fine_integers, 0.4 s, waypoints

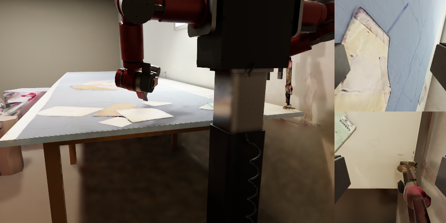R 298 -434 169, -3 -3 -100, 3 -100 3, 78. L 634 204 68, 73 -34 -59, 44 -42 79, 78. Camera -811 572 273, 92 -32 -21, -32 -95 0
29805,-43443,16901,31066,521,-405,7797,63372,20419,6790,20518,10439,7221,7772

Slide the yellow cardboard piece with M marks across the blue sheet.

29805,-43443,16901,31066,521,-405,7678,63510,16198,6706,18817,10467,6509,7779
